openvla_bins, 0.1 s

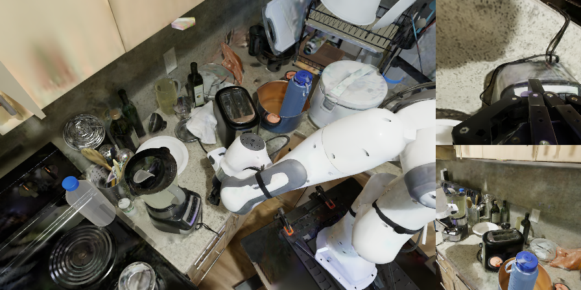R -25 190 970, -33 59 74, -17 73 -66, 0. Camera 1032, 0 -55 -84

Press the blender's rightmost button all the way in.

128 128 127 128 127 129 1
